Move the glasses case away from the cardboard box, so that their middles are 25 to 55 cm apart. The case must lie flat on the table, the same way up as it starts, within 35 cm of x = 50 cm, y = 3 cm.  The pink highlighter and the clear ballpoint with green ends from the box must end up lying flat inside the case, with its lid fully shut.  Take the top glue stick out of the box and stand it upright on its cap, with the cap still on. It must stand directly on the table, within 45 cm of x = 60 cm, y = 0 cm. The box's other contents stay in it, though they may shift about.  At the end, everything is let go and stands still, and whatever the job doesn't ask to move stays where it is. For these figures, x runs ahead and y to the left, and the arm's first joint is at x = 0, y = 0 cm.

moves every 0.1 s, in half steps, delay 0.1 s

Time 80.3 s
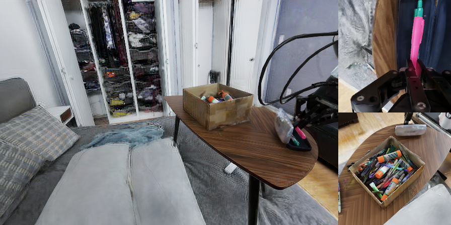C523 R603568372470590530415460535010e622451251

R493524509
R495520508
R497514508
R498510506
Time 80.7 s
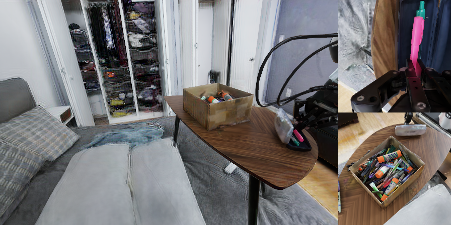C523 R603570372469590530416459535010e623450254

R498508506
R499506508
R499506508
R498506506
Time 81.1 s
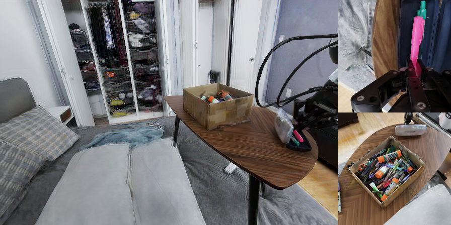C523 R603571372469590530416459535010e623450254

R498504506
R498502506
R498498506
R500498504
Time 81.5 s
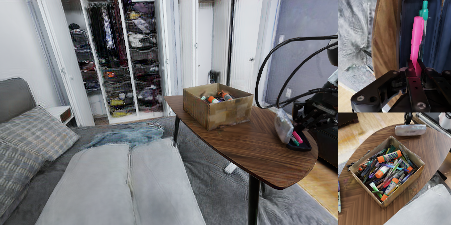C523 R603572373469590530416459535010e624450256

R500496502
R500498500
hold
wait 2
R500498498500500502514
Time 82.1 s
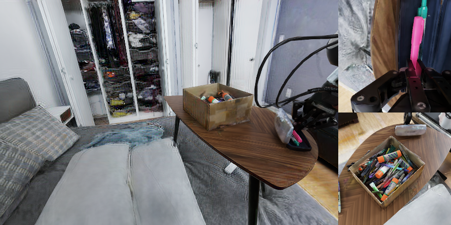C523 R603572373469590530416459534010e624450256

R500498498500500502509
R500498498500500502509
hold
R509470493
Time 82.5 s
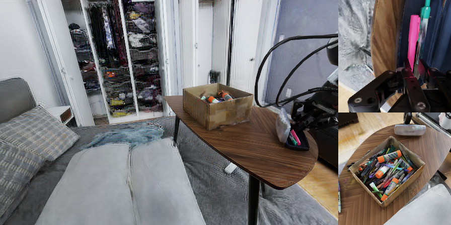C523 R603571373469590531416459535019e624450256

R521442488498498500500
R529416486491496493500
R535400481485496485500
R532396479478498478500
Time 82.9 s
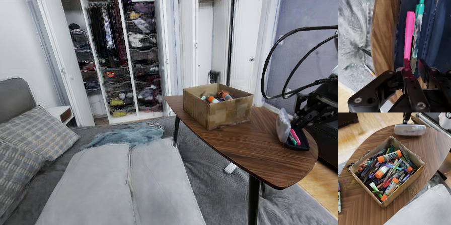C523 R605565373467590528415459533019e623451252

R530400479471498470500
R525434482476500476500
R521466488482504481500
R521494488489506487500
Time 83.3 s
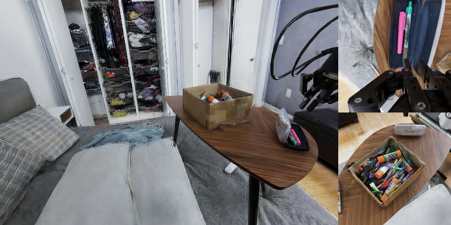C523 R606551372473594519411468532019e618453246

R521506488491506489500
R519508488491506489500
R519508488491506489500
R515504493493506491500
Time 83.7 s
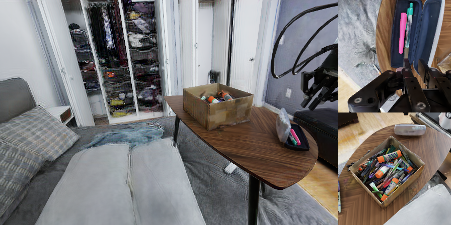C523 R607550371475595517410471533019e617453246

R510502497496504494500
R504500500
hold
hold
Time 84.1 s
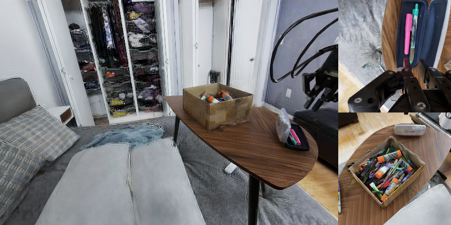C523 R609551371479597515410475535019e616452246

hold
hold
hold
R470498504495502492481
R443498511491504487481
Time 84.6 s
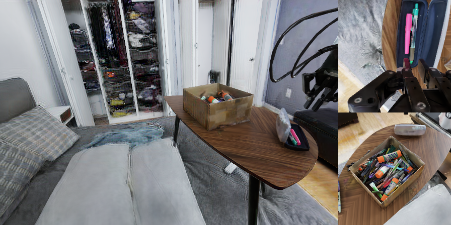C523 R609551371479597515410475536017e616452247

R427498514489506483485
R415498519484506481495
R409500519482506479500
R415500521484506481500
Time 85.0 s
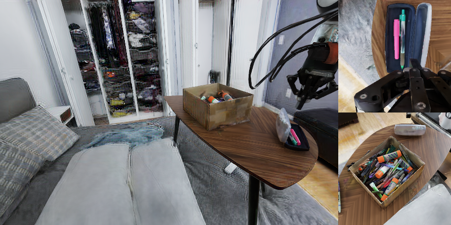C523 R599550372489599509409486540000e613451250

R420510523485506483500
R423522520485506485500
R449542516489504491500
R471558510494502495500
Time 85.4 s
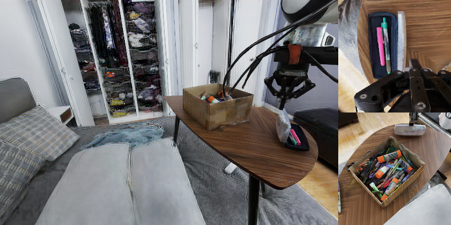C523 R587551374499600502410498543000e610449259

R500550502
R520536498
R535520491
R547510484506500503500
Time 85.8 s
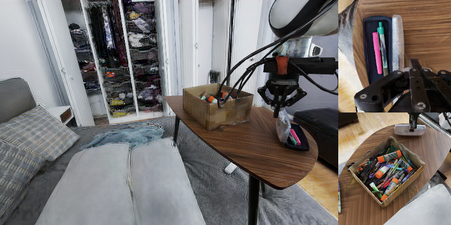C523 R586558373501600497410502544000e609448265

R555508479508498503500
R558510475508496503500
R556516473508494501500
R548520476510494501500
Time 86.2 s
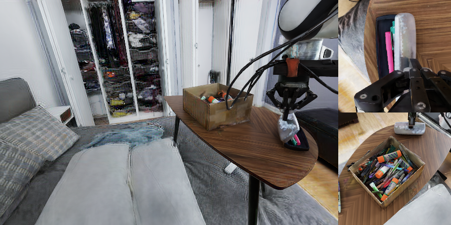C523 R593560371501600496411503546000e610448264

R539520481510494503500
R527516488510494503500
R521514490510494503500
R518514495508492503500
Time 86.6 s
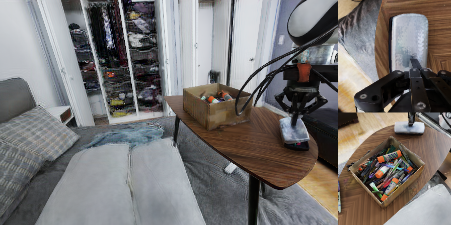C523 R598563368501600496411503546000e610448261

R518514495508492503500
R518516495508494503500
R518518495508494503500
R518518497508494501500
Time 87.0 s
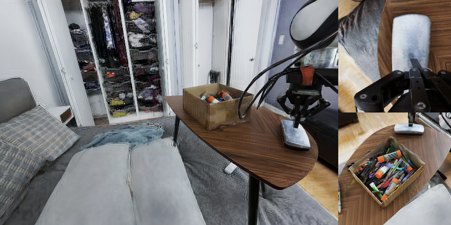C523 R599564367501600496411503546000e610448261

R514512497508494501500
R510508499508494503500
R508504501508494503500
R508504503508494503500
